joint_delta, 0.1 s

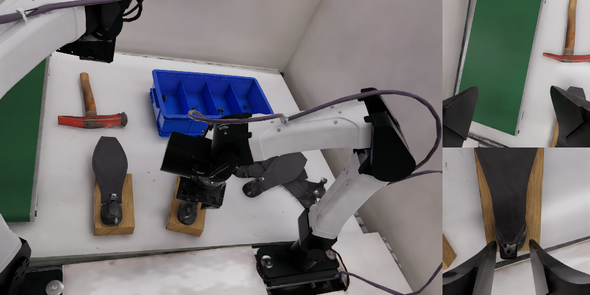R joints 70 92 61 -57 28 89, 136 -59 81, 42 -16 -89, -33 -94 1, 40. L joints -34 81 90 -59 -44 -20, 324 215 308, 76 32 -57, 19 -94 -27, 87. Camera -267 192 715, 61 -39 -69, -25 -92 30

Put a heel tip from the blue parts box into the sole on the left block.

R498488539450495498501
